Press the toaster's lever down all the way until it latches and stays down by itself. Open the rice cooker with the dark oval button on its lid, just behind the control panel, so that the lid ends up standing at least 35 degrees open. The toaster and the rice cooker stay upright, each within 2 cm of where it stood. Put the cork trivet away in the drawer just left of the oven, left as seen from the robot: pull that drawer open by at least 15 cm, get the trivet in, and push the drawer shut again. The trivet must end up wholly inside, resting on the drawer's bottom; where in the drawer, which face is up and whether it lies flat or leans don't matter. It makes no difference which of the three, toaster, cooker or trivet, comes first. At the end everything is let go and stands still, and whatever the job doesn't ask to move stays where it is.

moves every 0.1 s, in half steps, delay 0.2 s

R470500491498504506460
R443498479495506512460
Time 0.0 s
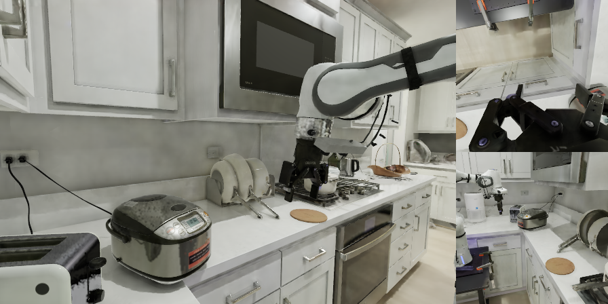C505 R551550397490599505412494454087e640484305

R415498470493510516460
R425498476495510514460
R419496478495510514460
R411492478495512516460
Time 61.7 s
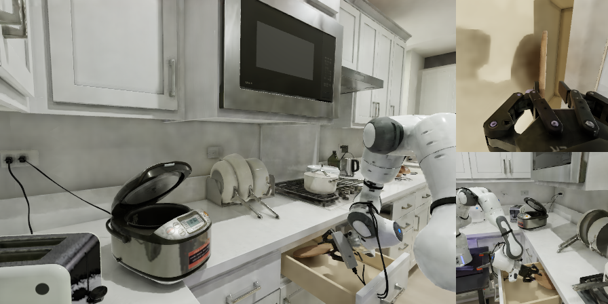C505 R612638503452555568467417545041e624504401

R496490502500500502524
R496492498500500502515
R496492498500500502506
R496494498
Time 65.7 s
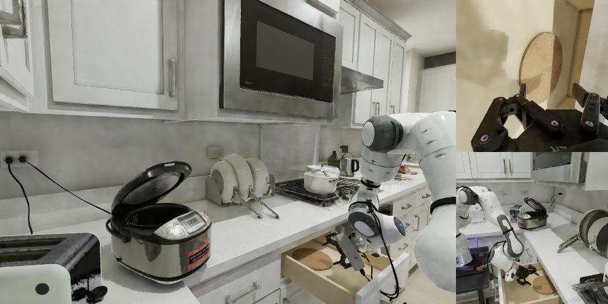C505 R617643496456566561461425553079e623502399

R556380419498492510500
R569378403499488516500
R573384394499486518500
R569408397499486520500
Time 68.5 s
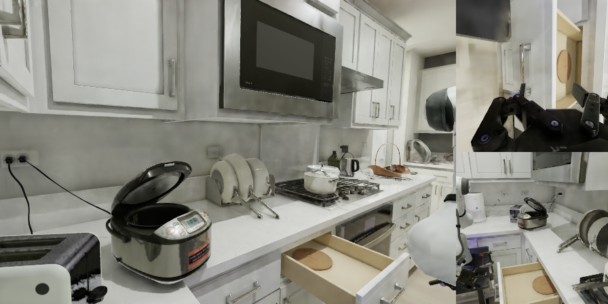C505 R668624436437564544462425554079e644487373

R505588518510498504500
R505596520510498504500
R496588532510498504500
R488574543510500504500
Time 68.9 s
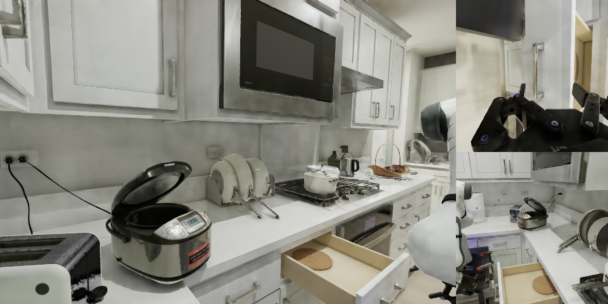C505 R668636435436564543462425554079e648493380

R483550553510500502500
R481528553510500502500
R486516549508500500500
R490510544508502498500
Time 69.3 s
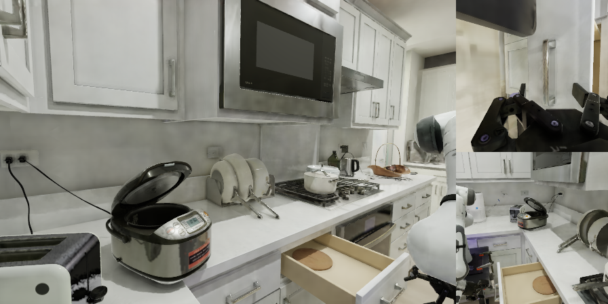C505 R665645438435562543463424553079e651500387

R479510553506502498500
R469510565506502500500
R456510580
R447510589
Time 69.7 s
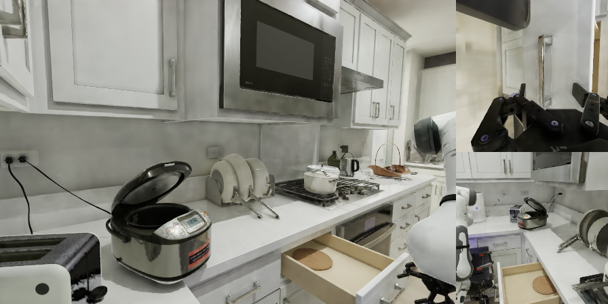C505 R662645443435562544462423552079e650501388

R500500500500500500500
R500500500
R513500483
R515498485
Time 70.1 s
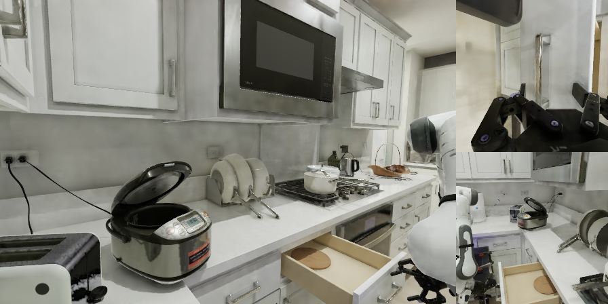C505 R660646446435563543461424552079e649501389

R508498490
R500496494
R496496498
R496496498
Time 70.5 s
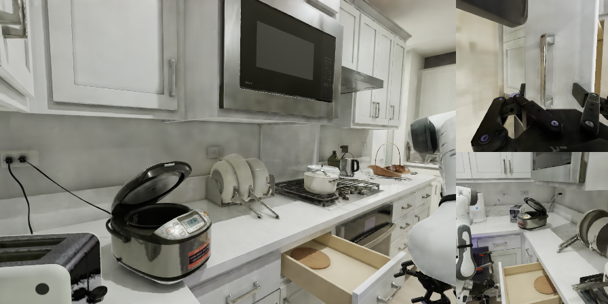C505 R662646445436564543461425553079e649501389

R496496498
R492496504
R490496509
R483496519
R479496527
R472494537
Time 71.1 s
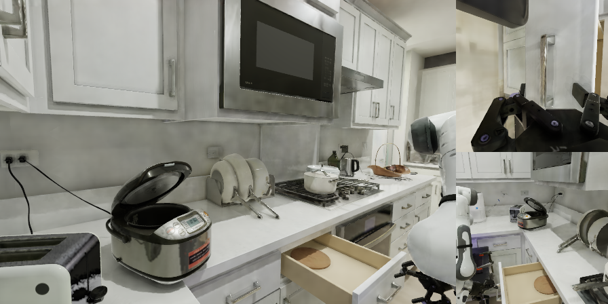C505 R662646444436564542461425553079e649501389

R470496549
R465496564
R456496578
R443496597
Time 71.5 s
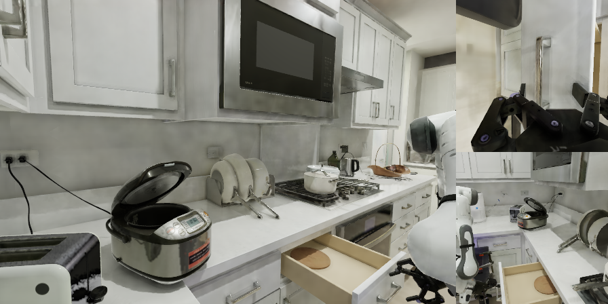C505 R658646447434563542461424552079e648501390

R434496611
R441496603
R439496603
R441498603
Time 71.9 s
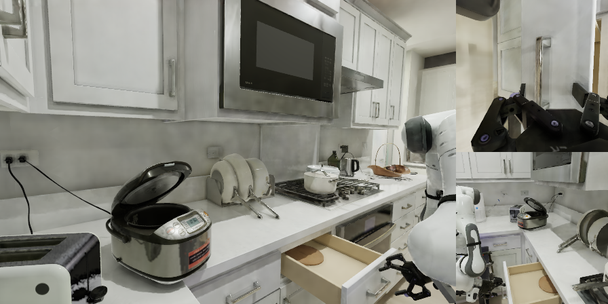C505 R652646455435563542461424552079e645501391

R447504595
R445506599
R443508603
R445510601
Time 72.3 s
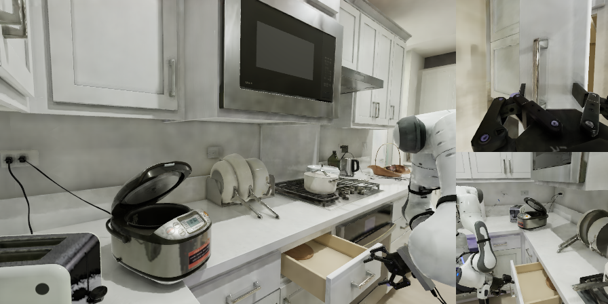C505 R644644466434563542460424552079e641501394

R441510605
R438510609
R443510603
R441508607
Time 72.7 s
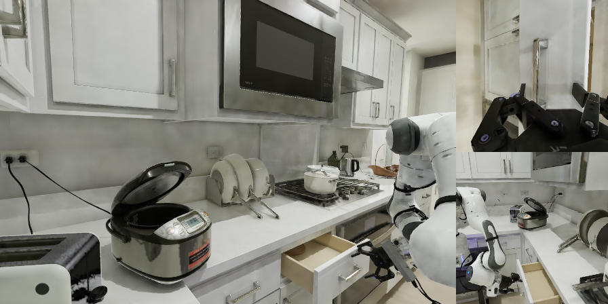C505 R637644476434563542460424552079e638503397

R438508609
R449510594
R449510594
R449510592
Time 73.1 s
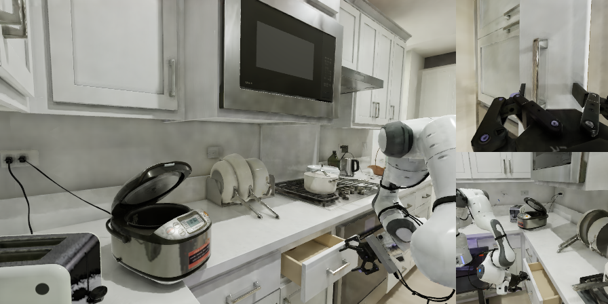C505 R630644486434563541460424552079e635506400

R462512574
R462512576
R464512572
R469512565
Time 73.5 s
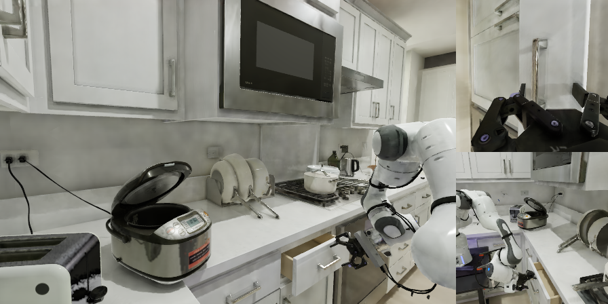C505 R624643495434563541460424552079e632508403

R471512561502506500500
R473512559502506500500
R475512555502506500500
R477512553502506502500
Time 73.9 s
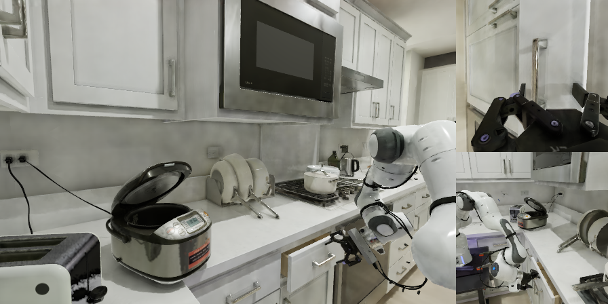C505 R620643500434563541460424551079e631510404

R482512547502506502500
R484512545502506502500
R484512543502506500500
R482512541
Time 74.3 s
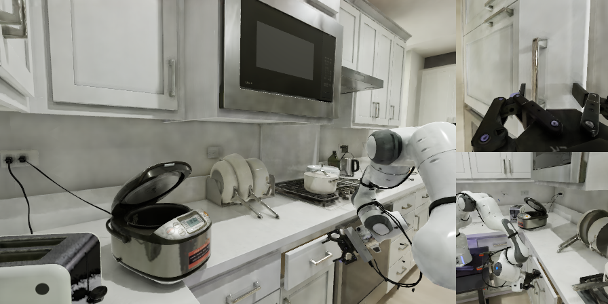C505 R618643503434563541460424551079e630511405

R480512541
R478512543
R478512543
R480512539
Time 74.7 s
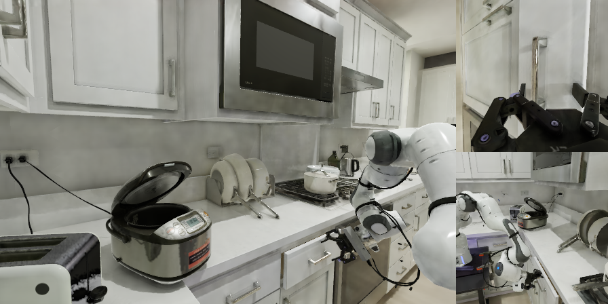C505 R618643504434563542460424551079e630512406

R482512535
R484512533
R486512531
R489512527
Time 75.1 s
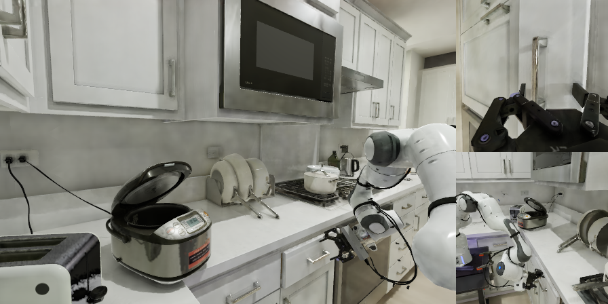C505 R617643506434563542460424551079e629513406

R491510520
R496508510
R500504502
R504502496
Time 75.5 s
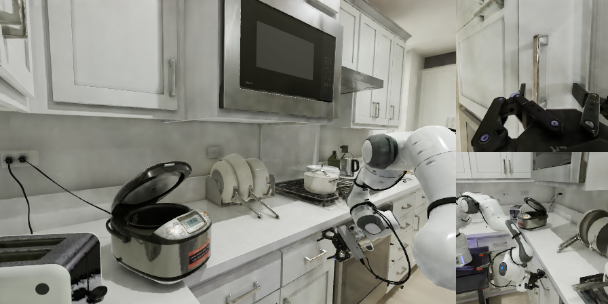C505 R615644510435562544461423552079e628515408

R504500494
R504498492
R504498492
R504498492
R504498494
R504498492
R504498492
R504498494
R502498494
R500498494
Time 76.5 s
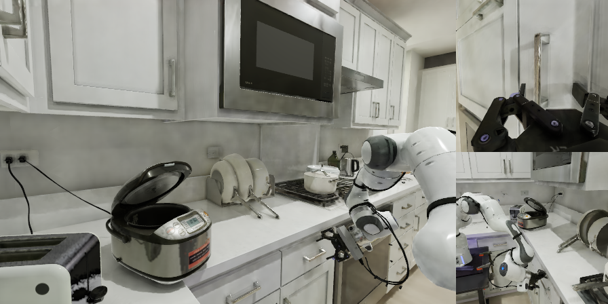C505 R615645510435562544462423552079e628516408

R498498494
R498498494
R498498494
R498496496
R498496496
R500496498
R500496498
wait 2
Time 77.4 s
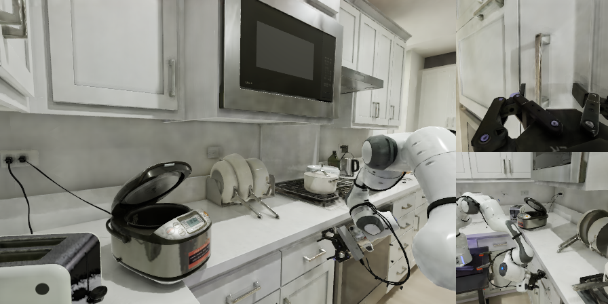C505 R615645510435562544462424552079e628515408

hold
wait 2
R517484487500500502508
R535466474500500502508
R556444461500500502507
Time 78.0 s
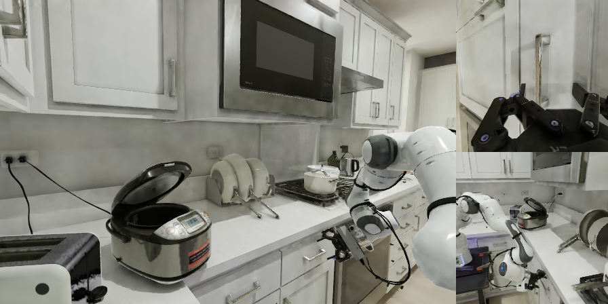C505 R616645509435563544461424552080e629515407

R567428451
R571418445502502506500
R569416441502502506500
R544440456502502506500
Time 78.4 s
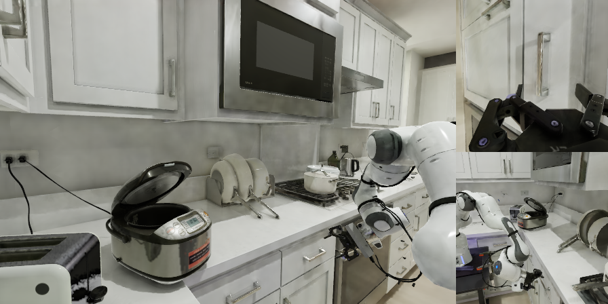C505 R624639505436563544460424552087e630510404

R519462471
R497482486
R488496495
R488500499
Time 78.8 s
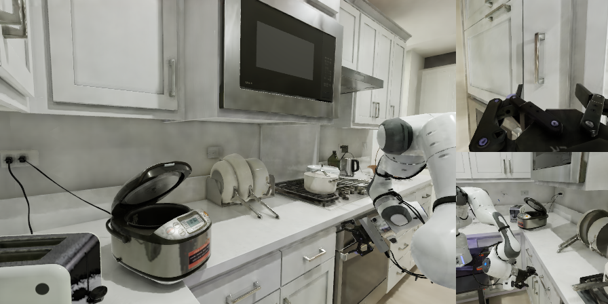C505 R633630499436562545462423551087e633503398

R490500501
R492500504
R496500504
R498500504
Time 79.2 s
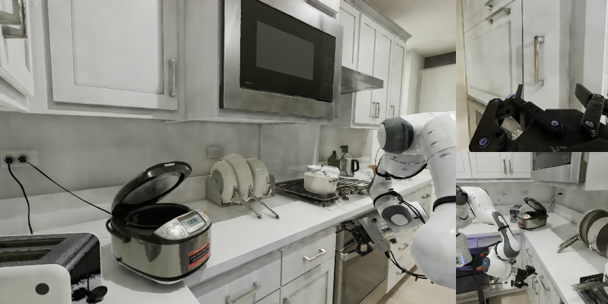C505 R631630498435561545463423552087e633502398

hold
hold
R502500504
R502500504
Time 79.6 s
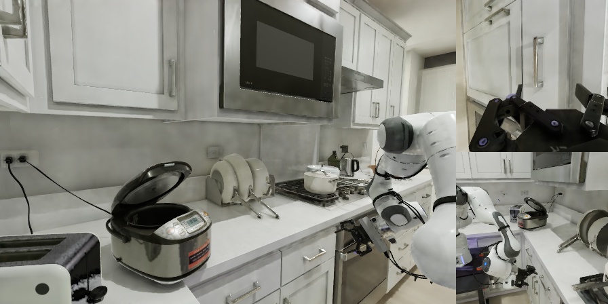C505 R631630498435561545463423551087e633502398

R502500504
R502500504
R502500504
R502500504
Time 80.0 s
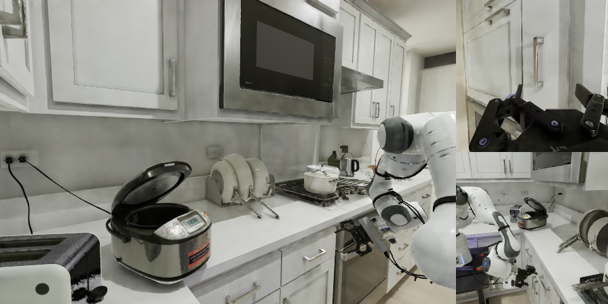C505 R631630498435561545463423551087e633502398

hold
hold
hold
hold
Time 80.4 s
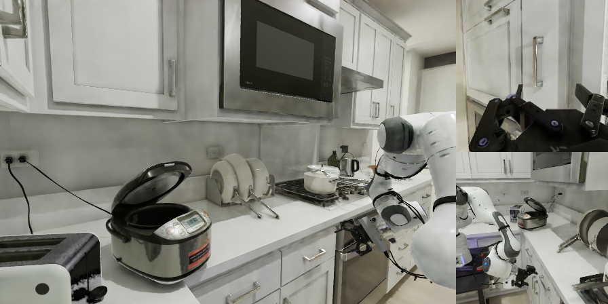C505 R631629498435561545463423551087e633502398

hold
hold
hold
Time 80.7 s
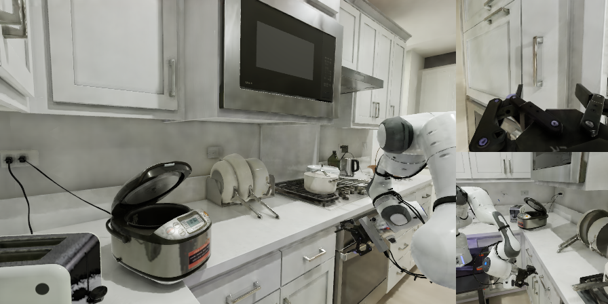C505 R631629499435561545463423551087e633502398

hold
hold
hold
hold
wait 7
done
